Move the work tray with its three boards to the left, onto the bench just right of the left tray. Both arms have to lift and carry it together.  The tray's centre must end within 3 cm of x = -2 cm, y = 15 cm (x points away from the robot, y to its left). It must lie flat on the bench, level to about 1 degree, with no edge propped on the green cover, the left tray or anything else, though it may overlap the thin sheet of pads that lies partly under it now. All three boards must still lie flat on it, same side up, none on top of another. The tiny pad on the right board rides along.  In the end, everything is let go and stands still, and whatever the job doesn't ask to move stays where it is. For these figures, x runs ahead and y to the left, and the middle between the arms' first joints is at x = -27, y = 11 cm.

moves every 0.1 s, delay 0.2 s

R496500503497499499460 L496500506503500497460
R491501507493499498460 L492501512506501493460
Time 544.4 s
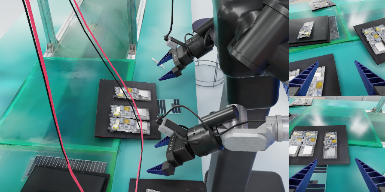C539 R510693527417556498496498600104e630632533 L502696415421558518524504597103e618633392

R484502514490498498460 L486500519509501490460
R481504517488497497460 L483501523511501488460
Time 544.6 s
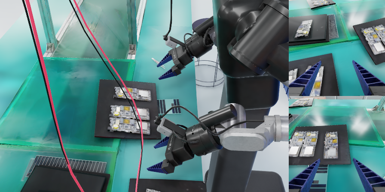C539 R509694528418557494495504600072e628632538 L501697418424562521525498597071e615636391

R480505520488496496468 L480501526513502488464e456528480
R479506519488496497483 L480503524513502487480e451525480
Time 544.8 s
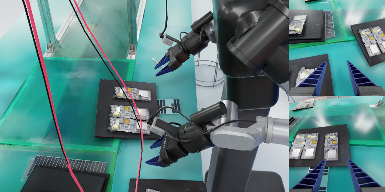C539 R505695531420558486494515599044e623632549 L498697423430567526524487596043e608641388

R480508519488497497500 L481506523511502487494
R481510519487497496500 L481506523511502487500
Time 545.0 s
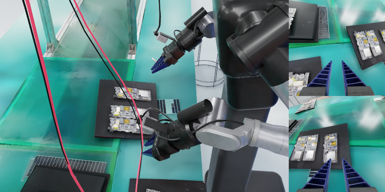C539 R501696534422558478491525597028e616629561 L494698428438570535524475594024e599647385

R482512517487497496500 L482508523512502487500
R484512500489495497500 L481509522512501487500
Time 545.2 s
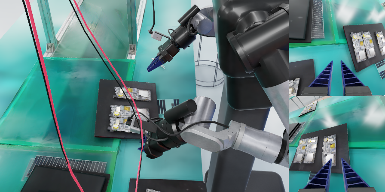C539 R497697537424558470490535593028e606623573 L491699433445572542522464591024e589651383

R492511513495498497500 L489506512507500492500
R493511519495499497500 L489507512507501492500
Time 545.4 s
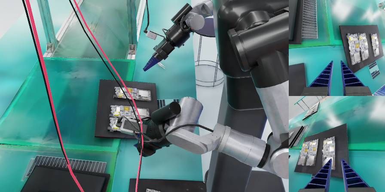C539 R493699537426556463488544589028e592614583 L487701438453573549519454587024e581653382

R495509515496498498500 L494506509505501493500
R492510508493497498500 L490507510505500493500
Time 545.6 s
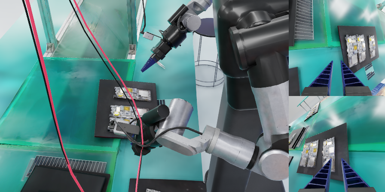C539 R492701542427556461490548587028e579607588 L485702441457573553517449584024e575655383

R493508508494498498500 L494506509505500494500
R491509508495497498500 L493507510506500493500
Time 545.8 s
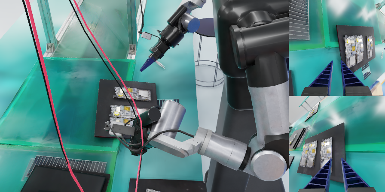C539 R491702543428554457490553584028e572604589 L484703443460573556515445582024e571656383

R492509505493498498500 L494509510507501492500
R492509507495498499500 L493509510506501493500
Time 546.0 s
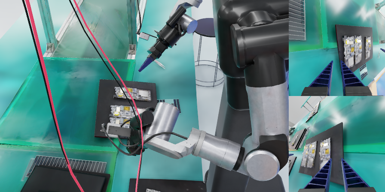C539 R489704544430554453489557581028e568605588 L482705445464572559513441580024e568656384

R495508505496498499500 L494507507504500494500
R496505504497499499500 L496505506503500496500
